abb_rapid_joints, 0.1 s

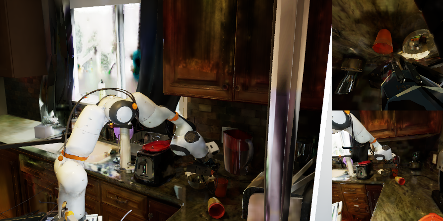R joints 20 24 1 -109 63 164 -86, 698 262 123, 47 47 -75, -73 68 -4, 22. Camera 224 -1252 810, 14 97 -22, 99 -14 0
MoveAbsJ [19.7,23.7,1.1,-109.5,63.4,163.5,-85.8], vmax, fine, tool0;
g_MoveTo 22.3;

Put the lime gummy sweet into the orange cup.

MoveAbsJ [29.1,23.5,-9.2,-108.7,43.1,158.7,-58.6], vmax, fine, tool0;
g_MoveTo 23.3;
